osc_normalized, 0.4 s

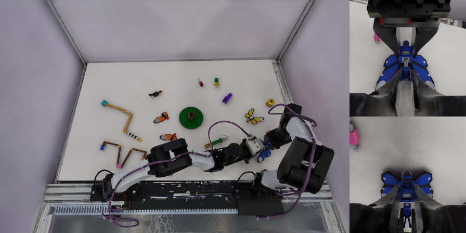R 195 -387 39, 5 -13 -99, -94 -35 0, 20. L 174 -333 53, 35 -93 -12, -94 -35 2, 12. Camera -150 17 968, 48 2 -88, -1 -100 -3

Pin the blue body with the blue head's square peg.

[-0.002, -0.006, -0.007, -0.004, -0.005, 0.000, 1.00, 0.030, -0.051, 0.026, -0.013, -0.008, -0.001, 1.00]
